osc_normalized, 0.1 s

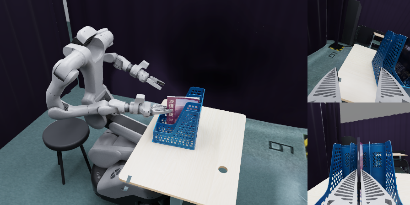R 494 -8 177, 97 25 0, 25 -97 -4, 7. L 355 266 163, 92 1 -40, 13 -95 29, 119. Camera 830 -1240 1102, -27 78 -56, 94 33 0

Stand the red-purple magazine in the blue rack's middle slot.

[0.000, -0.002, -0.009, 0.000, 0.000, 0.000, 1.00, 0.000, 0.000, 0.000, 0.000, 0.000, 0.000, -0.99]
